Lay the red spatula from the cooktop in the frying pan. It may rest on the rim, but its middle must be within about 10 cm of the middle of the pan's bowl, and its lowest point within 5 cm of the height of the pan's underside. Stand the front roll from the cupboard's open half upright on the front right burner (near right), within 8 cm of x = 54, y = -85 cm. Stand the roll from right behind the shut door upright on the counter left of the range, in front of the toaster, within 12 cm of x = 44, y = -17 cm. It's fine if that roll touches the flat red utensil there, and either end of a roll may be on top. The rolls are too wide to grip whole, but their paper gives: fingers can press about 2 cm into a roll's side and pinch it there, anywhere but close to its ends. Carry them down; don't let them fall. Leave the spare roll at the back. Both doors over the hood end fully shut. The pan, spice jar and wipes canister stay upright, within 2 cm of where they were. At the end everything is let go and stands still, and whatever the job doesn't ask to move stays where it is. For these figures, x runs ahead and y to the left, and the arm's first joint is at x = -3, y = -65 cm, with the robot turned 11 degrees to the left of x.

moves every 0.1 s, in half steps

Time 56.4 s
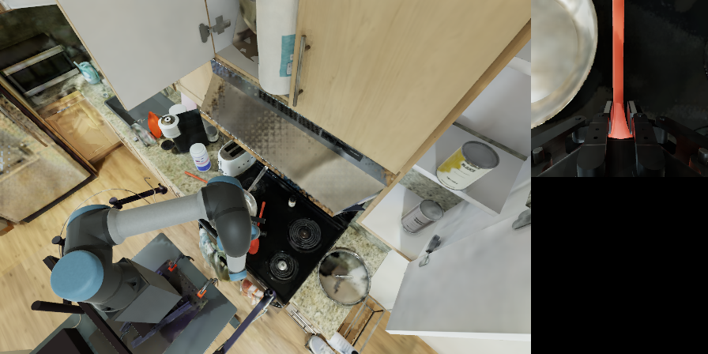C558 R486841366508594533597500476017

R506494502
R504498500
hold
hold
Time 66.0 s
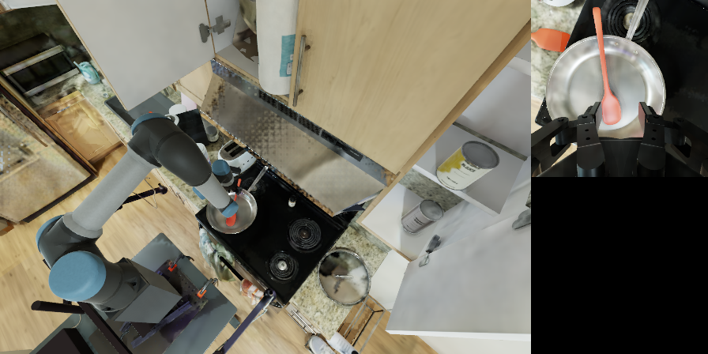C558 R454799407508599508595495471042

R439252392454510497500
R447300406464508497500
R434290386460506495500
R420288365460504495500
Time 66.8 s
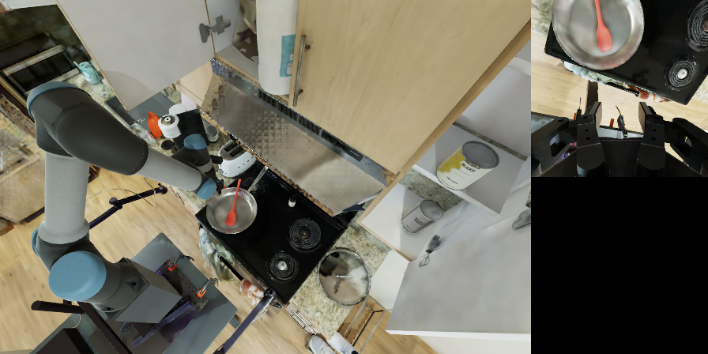C558 R439754382510597478594483469042

R416352355468500491500
R411354343466500491500
R403354325464498491500
R400360317464498489500
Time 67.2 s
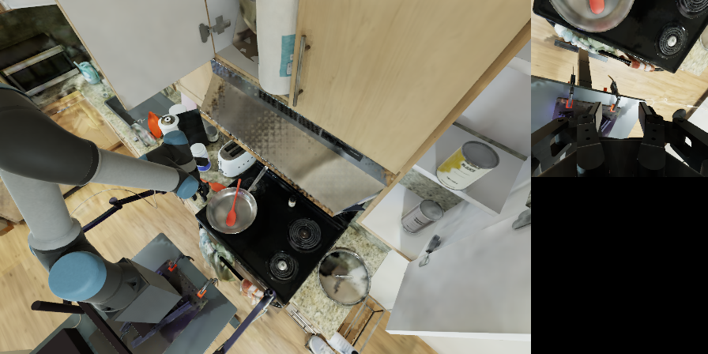C558 R429736365514592464593476472042

R404374321466498489500
R413394333468498489500
R426414356474496491500
R442434382478496491500
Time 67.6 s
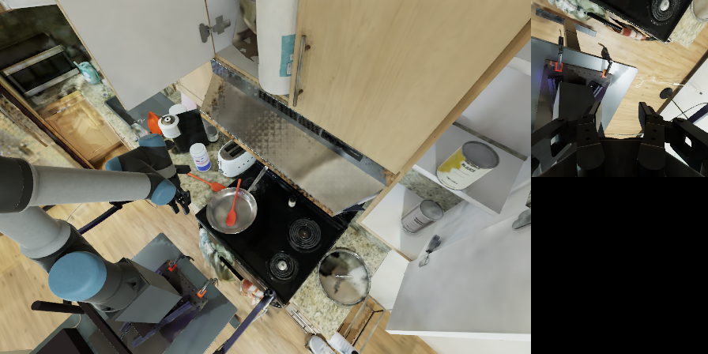C558 R417721342518585451592467477042

R457454415484498494500
R472472445490498496500
R483484467
R491492484
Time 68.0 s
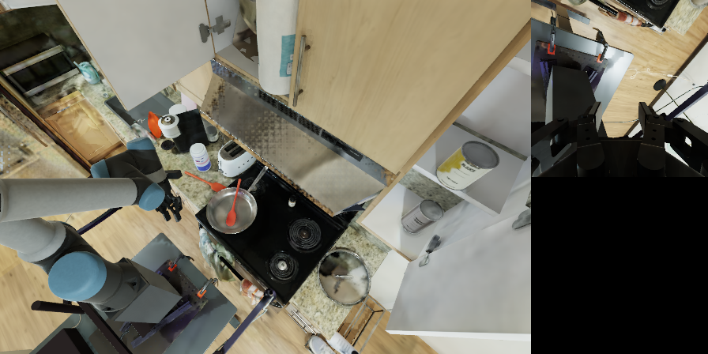C558 R413717334520582447591464480042

R496496492
R498498496
R498498496
hold
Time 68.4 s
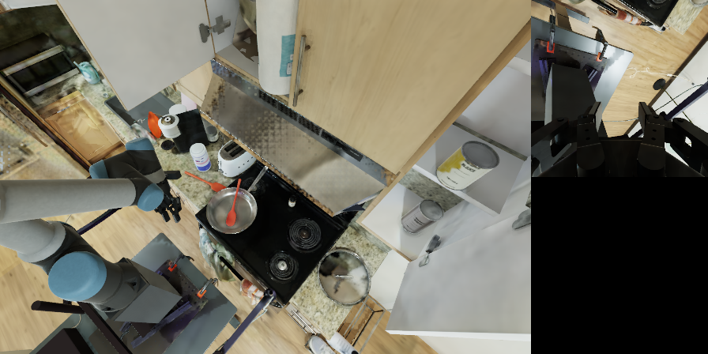C558 R413716333521582447591464480042

hold
hold
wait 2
R510496514504502498500
R534480551516508493500
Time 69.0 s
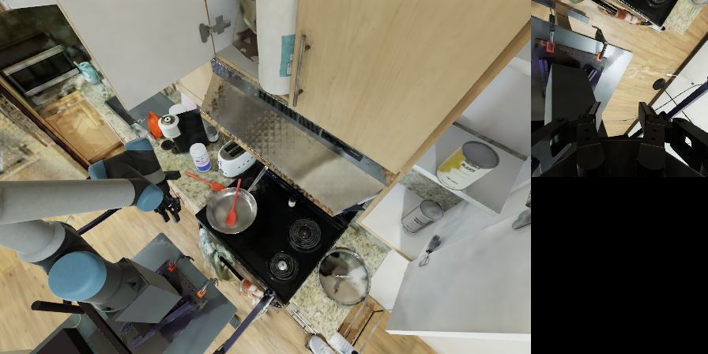C558 R413716333521582447591464480042

R573454608534514485500
R623414672557522474500
R609422654551520478500
R648378697567524470500
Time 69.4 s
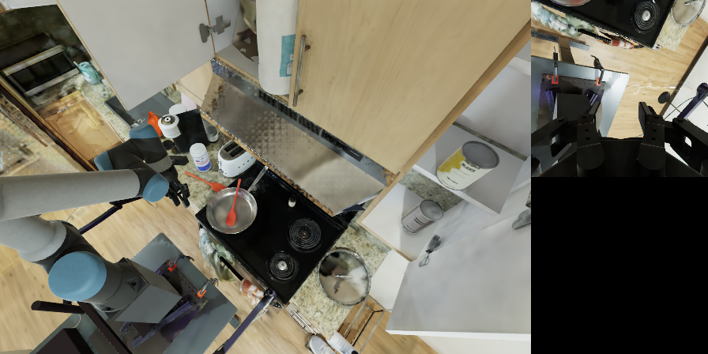C558 R423709349524588460586461467042

R615400650553518478500
R656346689571524468500
R623374646555518476500
R664306683575522466500
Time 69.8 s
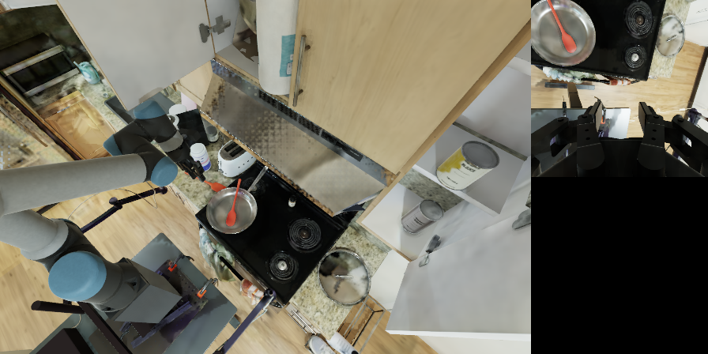C558 R439694369532593481578463450042

R630342640559518474500
R665268669577520464500
R628312628561516472500
R658236645577518464500
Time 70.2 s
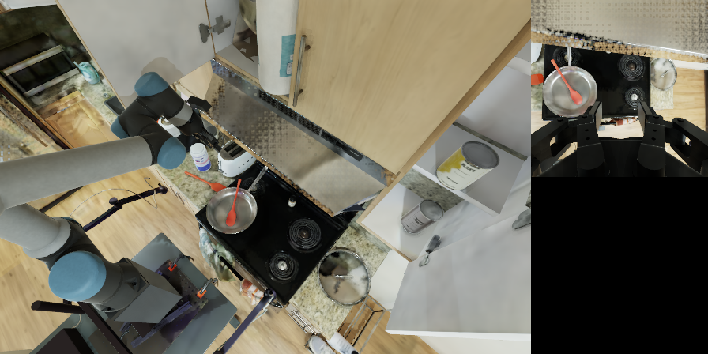C558 R456671387543590504569469435042

R621290608559512472500
R640220616575512464500
R605280583557510472500
R617220584569510464500
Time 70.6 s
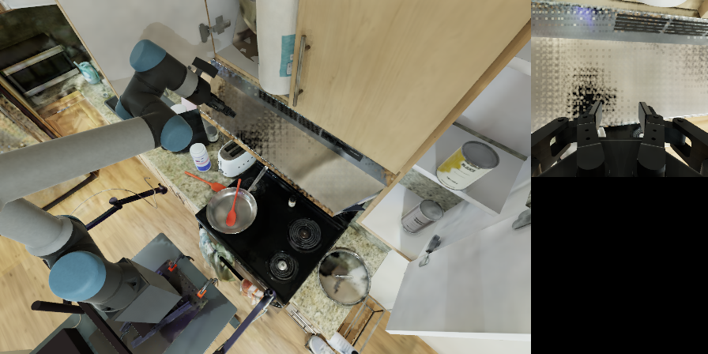C558 R471642401555579525562480424042

R586282559553506474500
R590236555559506468500
R567300538545504475500
R565272532549504472500
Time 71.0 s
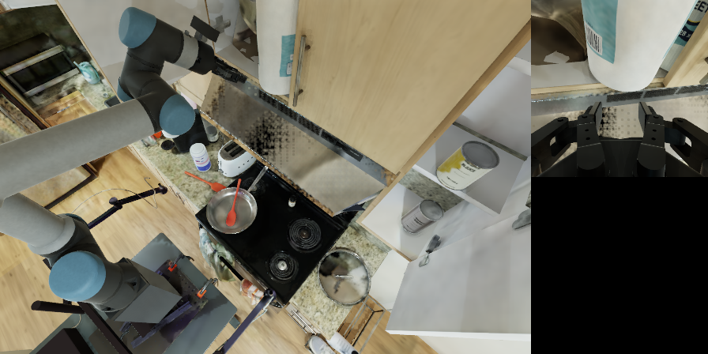C558 R481614407565564540559491419042

R555278524547502471500
R545306517541502475500
R532358511529500481500
R522412505518500489500
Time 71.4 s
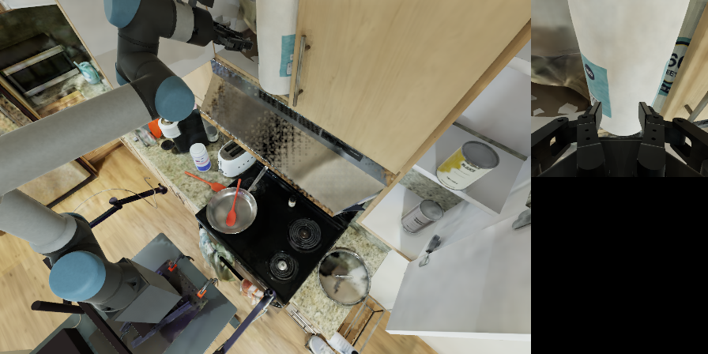C558 R486591410571550549557499418042

R514452502510500494500
R510476502
R508488502
R506494502
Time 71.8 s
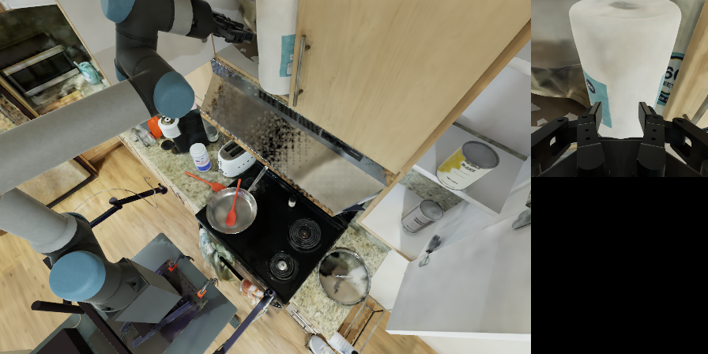C558 R487587410572547551557500418042

R506498500
hold
hold
hold
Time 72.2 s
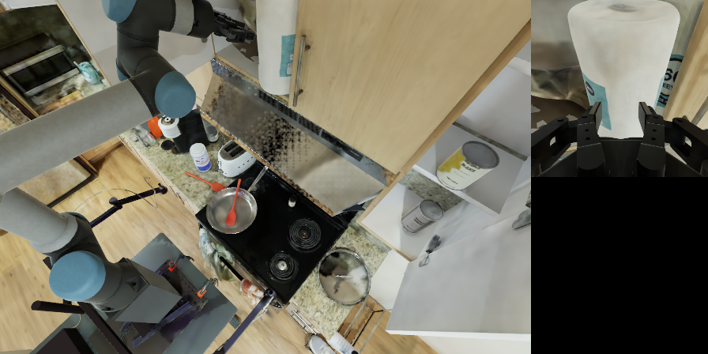C558 R488586410572547551557501418042

hold
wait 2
R508502506498500500540
R520504511498500500540
R530504515500500500540
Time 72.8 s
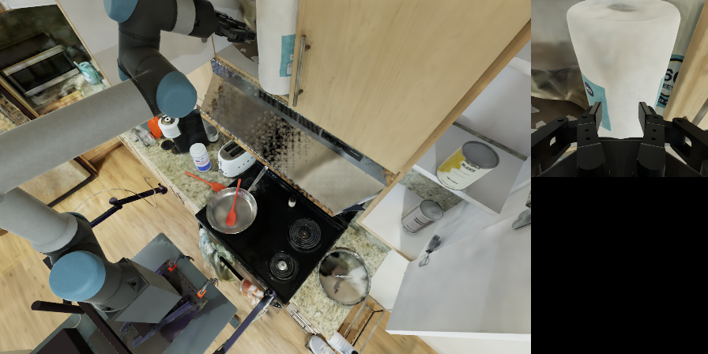C558 R489586410572547551557500418048

R535504517500500500540
R537504517500500500531
R532502515500500500517
R530502515
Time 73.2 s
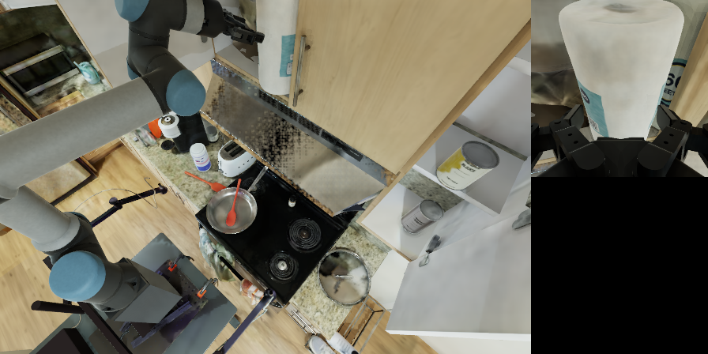C558 R493587412572547551557501418083

R528500515
R526500515
R524500513
R522502513
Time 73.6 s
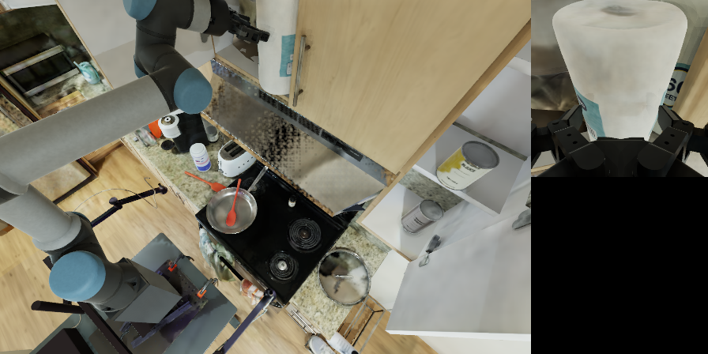C558 R496587414572547551557501418085

R520502513
R518502511
R516502510
R516502508
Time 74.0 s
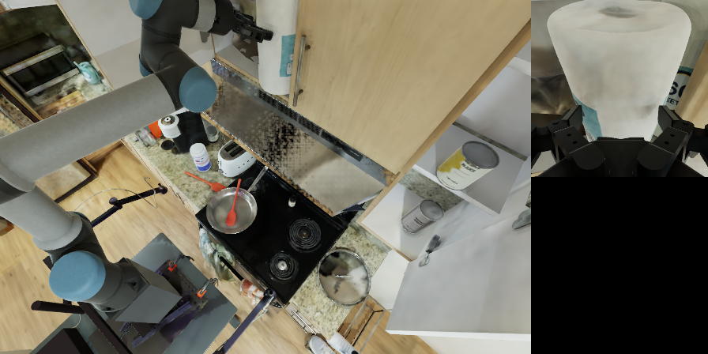C558 R498587415572547551557501418085

R514502508
R512502508
R512502506
R510502506
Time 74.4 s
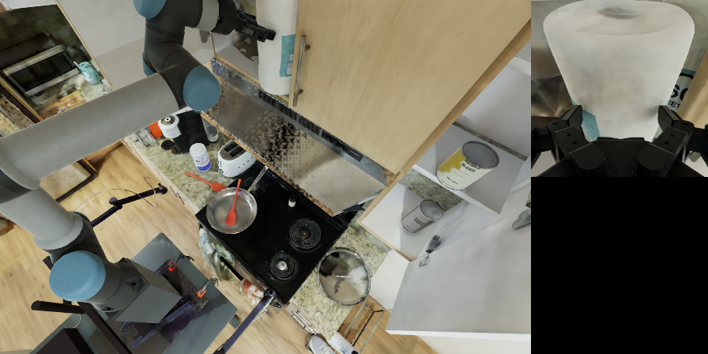C558 R500588416572547551557501418085

R508500504500500500471
R506500504500500500471
R506500504500500500471
R506500504
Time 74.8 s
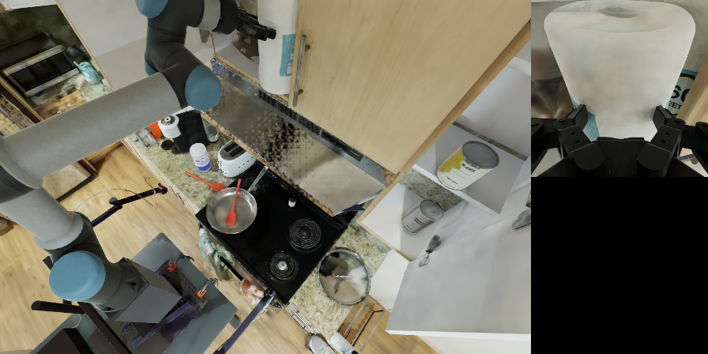C558 R500588417572547551557501418066

R508500504498500500483
R508500504
R508500504
R508500504
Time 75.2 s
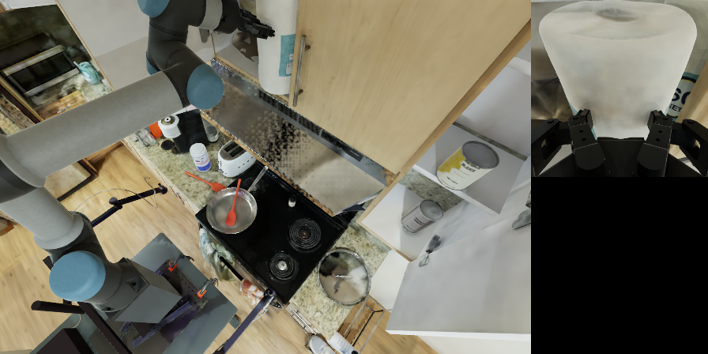C558 R501588417572547551557500418056

R508500504
R508500504
R508502504
R506502502
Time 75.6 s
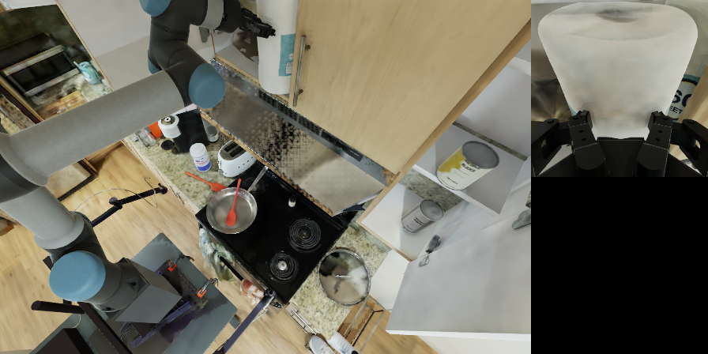C558 R502587418572547551557500418056

R506502502500500500460
R504502500500500500460
R502502500500500500460
hold
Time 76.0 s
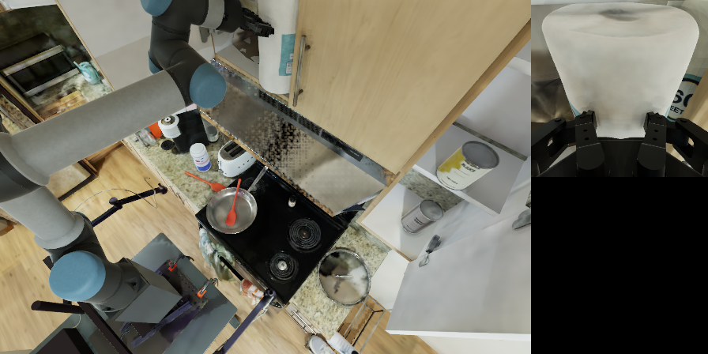C558 R502587418572547551557500418044

R502502500500500500460
R502502500500500500460
R502502500500500500460
R502502500500500500460
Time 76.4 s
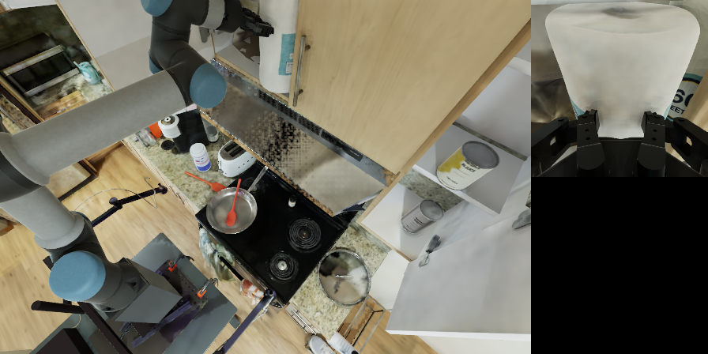C558 R502587418572547551558500418041

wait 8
R492500490
R483498483
R475496475
R467494469
R463490467
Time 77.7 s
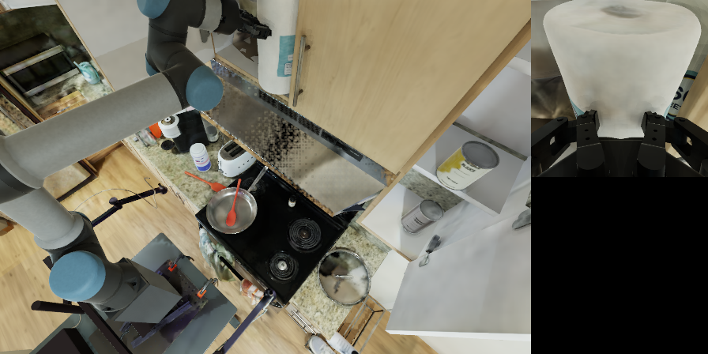C558 R501588416572547551557500418041

R463488469
R463488467
R461488467
R461488465
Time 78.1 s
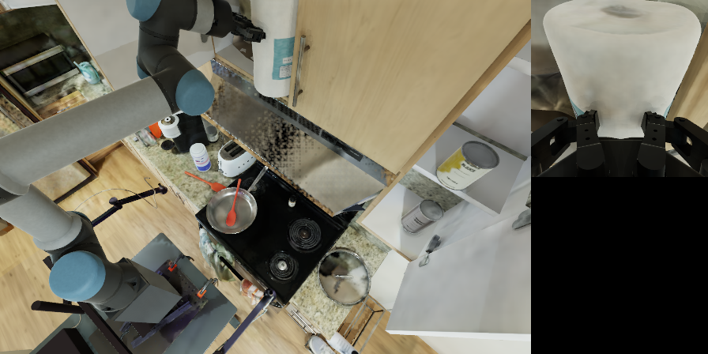C558 R497588413572548550557500418041

R459488463
R459488463
R457488463
R465488469
